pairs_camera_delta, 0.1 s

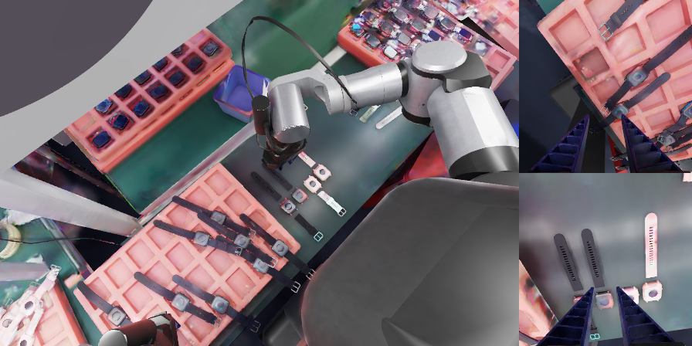R 73 -24 836, 1 32 95, 82 -55 18, 31. L -171 351 614, 0 34 94, -27 -91 33, 44. Camera 862, 0 -33 -94

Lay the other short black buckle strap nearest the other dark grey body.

R: position x=+23 y=-25 z=-1 rotation rx=+0.7 ry=+2.4 rz=+6.6 grip=+1 | L: rotation rx=+0.0 ry=+0.0 rz=+0.0 grip=-1
